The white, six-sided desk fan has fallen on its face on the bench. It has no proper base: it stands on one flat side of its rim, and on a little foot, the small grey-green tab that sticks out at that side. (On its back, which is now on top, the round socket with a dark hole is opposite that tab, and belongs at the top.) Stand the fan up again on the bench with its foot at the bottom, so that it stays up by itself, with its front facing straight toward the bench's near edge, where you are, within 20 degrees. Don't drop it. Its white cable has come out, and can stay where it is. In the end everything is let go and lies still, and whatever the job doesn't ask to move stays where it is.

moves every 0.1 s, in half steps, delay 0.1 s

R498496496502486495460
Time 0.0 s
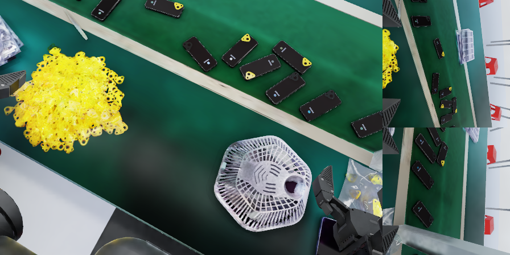C574 R584652269528556578594500465108e558632139 L420624322564557551564498423108e380629221

R495492494503470489460
R499498485503464485460
R497502481503466485460
R496508479502466486460
R495506482502466486460e535422459
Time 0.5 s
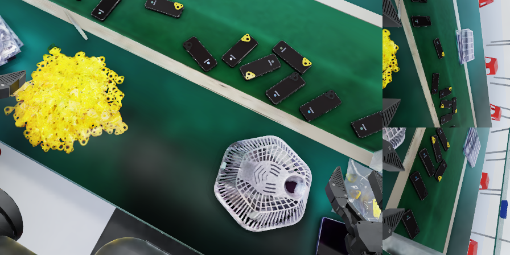C574 R581649268509549587599491495051e565618128 L420624322564557551564498423108e380629221

R497508481502466486460e532430470
R494510480502464486463
R498510479502466486475
R499510480502466486489
R497512481503466485500
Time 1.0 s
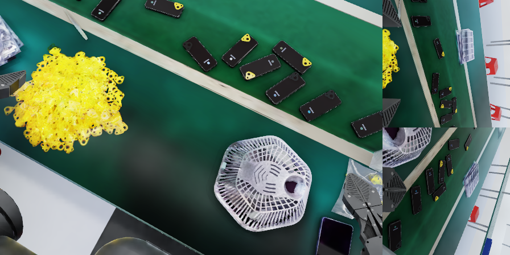C574 R579650264487546588594478526000e571605122 L420624322564557551564498423108e380629221

R497514481503466485500
R494518480504466487500
R494518480504466487500
R493522479504466487500
R493520479504464487500
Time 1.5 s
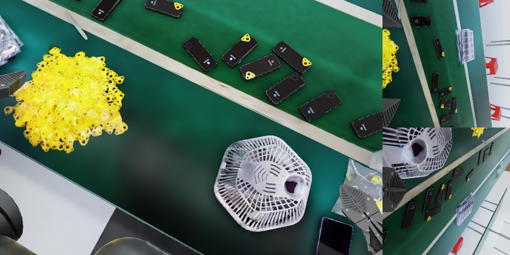C574 R577653259465545582578465552000e576602124 L420624322564557551564498423108e380629221

R493522479504464487500
R493524479503466485500
R492524480504468487500
R493520483503472489500
R495518487503478492500
